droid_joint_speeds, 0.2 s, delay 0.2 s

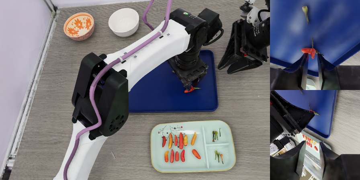R joints 15 118 95 -51 -37 22, 372 -88 112, 5 65 -76, -2 -76 -65, 27. L joints -39 139 121 -70 -9 -73, 364 7 31, 13 10 -99, 57 -82 -1, 20. Camera 0 0 704, 44 22 -87, 10 -97 -20

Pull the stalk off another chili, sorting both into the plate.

[0.00, 0.00, 0.00, 0.00, 0.00, 0.00, 0.68, 0.00, 0.00, 0.00, 0.00, 0.00, 0.00, 0.77]
